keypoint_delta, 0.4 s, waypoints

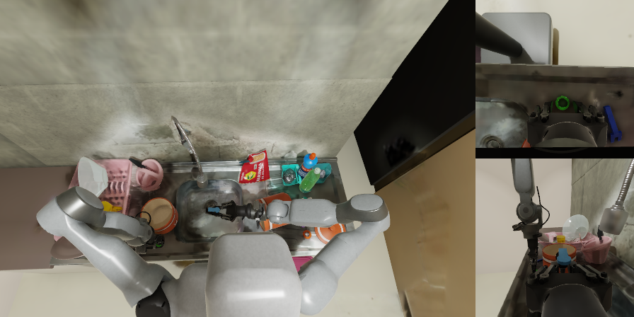R -116 1058 292, -98 21 5, 5 1 100, 20. L -387 1248 179, 2 100 -2, -100 2 -8, 47. Camera 1378, 1 88 47, 100 -1 0

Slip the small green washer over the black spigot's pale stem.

R500500500501501512500500488 L501500501527499502471500497
